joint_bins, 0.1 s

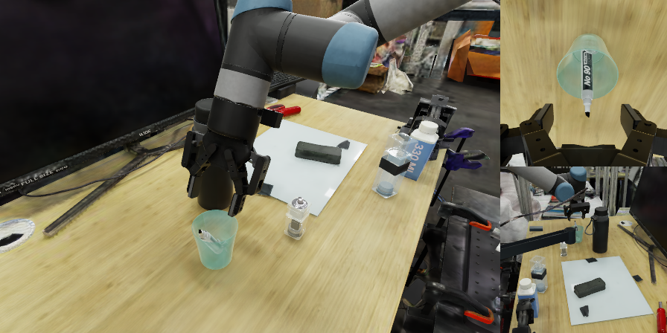R joints -173 -70 106 -129 -66 93, 542 307 143, 0 41 -91, -100 -8 -4, 68. Camera 303 581 450, 45 -70 -56, -83 -56 4

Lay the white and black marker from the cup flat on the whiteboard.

128 129 129 126 128 129 83
